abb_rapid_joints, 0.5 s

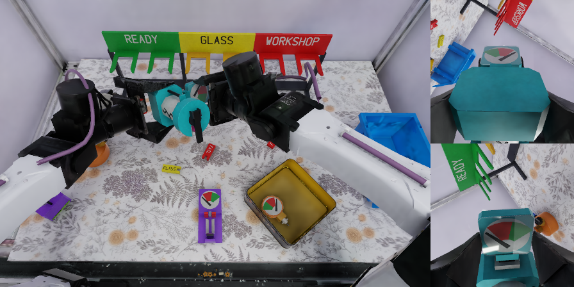R joints 38 102 87 -19 9 103, 412 36 246, 73 40 -55, -54 -15 -83, 56. L joints -15 78 52 5 26 -104, 376 108 256, 71 -62 -33, 50 11 86, 82. Camera 14 7 708, 50 0 -87, 1 -100 1
T_ROB_R: MoveAbsJ [38.0,102.2,86.7,-18.9,8.7,102.9], vmax, fine, tool0;
T_ROB_R: g_MoveTo 56.2;
T_ROB_L: MoveAbsJ [-14.6,78.1,51.6,4.7,25.9,-104.2], vmax, fine, tool0;
T_ROB_L: g_MoveTo 81.8;

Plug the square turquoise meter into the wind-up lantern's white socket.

T_ROB_R: MoveAbsJ [39.7,102.1,87.2,-19.0,9.3,104.0], vmax, fine, tool0;
T_ROB_R: g_MoveTo 15.9;
T_ROB_L: MoveAbsJ [-14.7,78.1,51.6,5.0,25.7,-104.2], vmax, fine, tool0;
T_ROB_L: g_MoveTo 40.7;
